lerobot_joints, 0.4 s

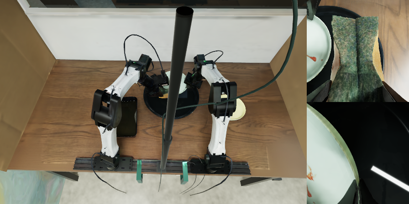R joints 5 124 103 -55 -16 28, 468 -159 86, 17 28 -94, -32 -89 -33, 3. L joints -21 107 94 -60 39 63, 348 7 192, -1 -66 -75, -100 0 2, 49. Camera -196 32 959, 53 2 -85, 3 -100 0
{"right_j1.pos": 5.1, "right_j2.pos": 124.4, "right_j3.pos": 102.6, "right_j4.pos": -55.4, "right_j5.pos": -15.9, "right_j6.pos": 28.2, "right_grip.pos": 3, "left_j1.pos": -20.8, "left_j2.pos": 107.4, "left_j3.pos": 93.7, "left_j4.pos": -59.6, "left_j5.pos": 39.0, "left_j6.pos": 63.2, "left_grip.pos": 51}

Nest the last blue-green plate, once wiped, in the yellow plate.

{"right_j1.pos": 4.2, "right_j2.pos": 108.8, "right_j3.pos": 85.7, "right_j4.pos": -51.8, "right_j5.pos": -15.5, "right_j6.pos": 35.1, "right_grip.pos": 0, "left_j1.pos": -20.8, "left_j2.pos": 107.4, "left_j3.pos": 93.7, "left_j4.pos": -59.6, "left_j5.pos": 39.0, "left_j6.pos": 63.2, "left_grip.pos": 47}
